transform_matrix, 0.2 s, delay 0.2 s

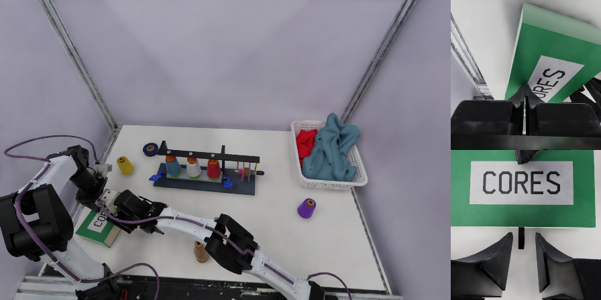R 231 329 49, 20 80 -57, 97 -24 -1, 36. L 262 429 76, 0 0 -100, 3 -100 0, 0. Camera -73 -54 849, 63 3 -77, 5 -100 0
right matrix: 0.143 0.970 0.195 0.231 0.556 -0.242 0.795 0.329 0.819 -0.005 -0.574 0.049; gripper: 0.036
left matrix: 1.000 0.025 0.004 0.262 0.025 -1.000 -0.004 0.429 0.004 0.004 -1.000 0.076; gripper: 0.000

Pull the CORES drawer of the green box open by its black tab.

right matrix: 0.144 0.970 0.197 0.231 0.552 -0.244 0.797 0.330 0.821 -0.006 -0.571 0.051; gripper: 0.032
left matrix: 0.999 0.036 -0.023 0.256 0.036 -0.999 -0.011 0.425 -0.023 0.010 -1.000 0.068
